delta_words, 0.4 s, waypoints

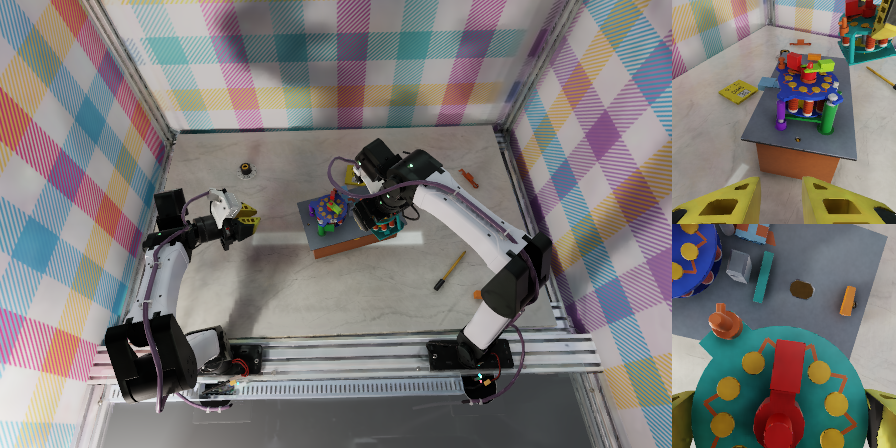R 102 747 463, -8 95 31, 84 -10 53, 84. L -199 747 445, 83 31 46, 49 -1 -87, 20. Camera 959, -1 87 49, 100 1 0

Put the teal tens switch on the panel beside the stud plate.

R left 9 up 11 away 63 tipaway 9 cw 12 tipleft 10 close 41 L right 0 tipaway 0 close 1
